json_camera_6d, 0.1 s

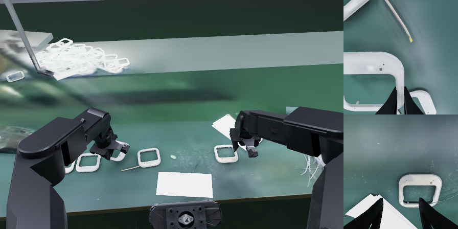R 274 136 975, 1 72 69, -100 6 -5, 49. L -255 171 989, 2 72 70, -33 66 -67, 8. Camera 858, -1 -72 -69
{"right": {"position": [0.274, 0.136, 0.975], "rotation": [0.075, 0.690, -0.720, -0.997, 0.061, -0.045], "gripper": 0.049}, "left": {"position": [-0.255, 0.171, 0.989], "rotation": [0.945, 0.214, -0.247, -0.326, 0.662, -0.675], "gripper": 0.008}}

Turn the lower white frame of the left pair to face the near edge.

{"right": {"position": [0.274, 0.136, 0.975], "rotation": [0.076, 0.691, -0.719, -0.997, 0.062, -0.045], "gripper": 0.050}, "left": {"position": [-0.255, 0.170, 0.991], "rotation": [0.842, 0.370, -0.392, -0.539, 0.588, -0.603], "gripper": 0.000}}
